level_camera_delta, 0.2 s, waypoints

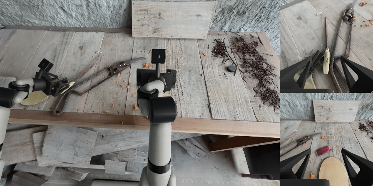R 51 436 335, 4 50 87, 100 0 -5, 89. L -394 559 376, 40 71 58, 81 2 -59, 83. Base. Camera 624, -2 88 48, 100 2 0

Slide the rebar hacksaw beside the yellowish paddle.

R500500500500500500499 L514499503500505500502 B500500500
